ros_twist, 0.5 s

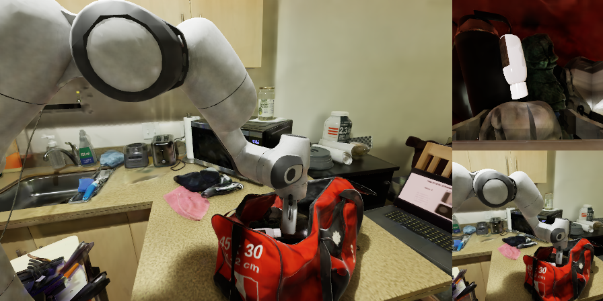R 635 -181 89, -6 -4 -100, 86 51 -7, 78. Camera 162 -434 515, 63 71 -33, 74 -67 -3

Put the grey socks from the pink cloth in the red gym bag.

twist: {linear: {x: 0.001, y: 0.001, z: 0.000}, angular: {x: 0.00, y: 0.00, z: 0.00}}
gripper: {position: 0.078}
